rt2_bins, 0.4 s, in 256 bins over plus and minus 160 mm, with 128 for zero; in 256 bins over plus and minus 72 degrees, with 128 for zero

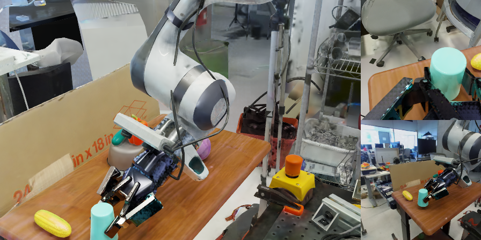R 514 218 49, 21 81 -55, 97 -25 0, 45. Camera 50 649 559, 51 -74 -44, -82 -57 0

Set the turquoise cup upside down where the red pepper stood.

0 128 128 127 128 128 128 242
